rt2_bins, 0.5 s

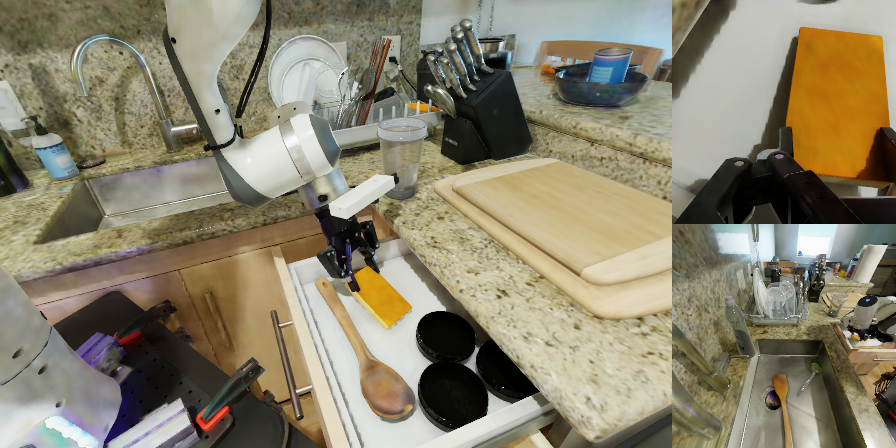R 456 -178 74, -6 -47 -88, -99 12 0, 59. Camera 44 -436 522, 66 51 -55, 57 -82 -7

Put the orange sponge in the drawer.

0 129 127 120 128 128 128 194
